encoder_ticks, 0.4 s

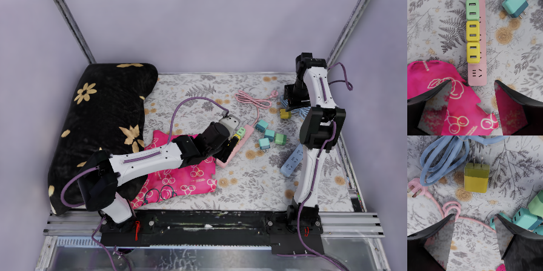R joints -6 134 129 -77 8 82, 485 -340 100, 14 -16 -98, -99 -4 -13, 57. L joints -60 91 67 -18 -16 -14, 251 -46 147, 60 -47 -64, -63 -78 -2, 61. Camera -181 3 952, 51 2 -86, 1 -100 -2
1984,3575,3518,1177,2145,2986,57,1369,3088,2809,1848,1870,1886,61

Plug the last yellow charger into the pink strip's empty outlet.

1966,3640,3581,1149,2145,2966,57,1369,3088,2809,1848,1870,1886,62
